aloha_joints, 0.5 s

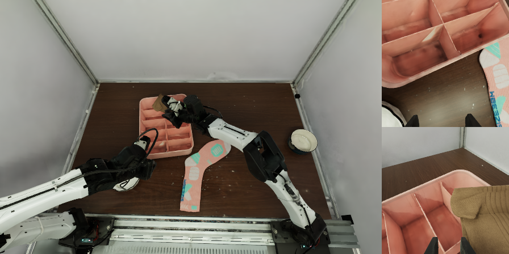R joints 43 149 119 7 -23 -6, 466 126 102, 35 86 -37, 92 -40 -6, 24. L joints -51 75 48 -32 -10 -34, 222 166 123, 45 -29 -84, -29 -94 17, 46. Camera 2 -19 820, 48 3 -88, 2 -100 -2
[-0.898, 1.307, 0.832, -0.555, -0.183, -0.599, 0.49, 0.754, 2.605, 2.076, 0.116, -0.404, -0.108, 0.26]

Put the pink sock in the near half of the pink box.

[-1.100, 1.618, 1.031, -0.390, -0.385, -0.651, 0.50, 0.644, 2.035, 1.381, 0.107, -0.278, -0.281, 0.33]
